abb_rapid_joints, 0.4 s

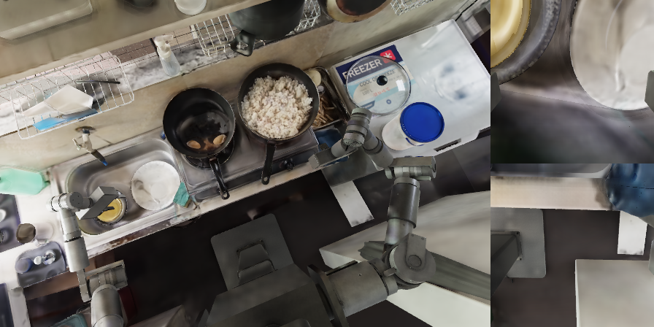R joints 159 -47 -122 -103 80 134 46, 372 -412 324, 1 0 -100, 2 -100 0, 80. L joints -124 -70 106 -74 -41 101 -33, 555 480 143, -2 -26 -97, 36 -90 24, 70. Camera 276 -40 1353, 19 -7 -98, -36 -93 0
T_ROB_R: MoveAbsJ [158.5,-46.9,-121.8,-102.8,80.4,133.9,46.5], vmax, fine, tool0;
T_ROB_R: g_MoveTo 80.0;
T_ROB_L: MoveAbsJ [-124.4,-70.2,106.1,-73.8,-41.3,101.3,-33.4], vmax, fine, tool0;
T_ROB_L: g_MoveTo 69.8;

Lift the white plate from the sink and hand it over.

T_ROB_L: MoveAbsJ [-121.4,-76.3,110.5,-75.1,-40.8,102.5,-35.2], vmax, fine, tool0;
T_ROB_L: g_MoveTo 70.5;
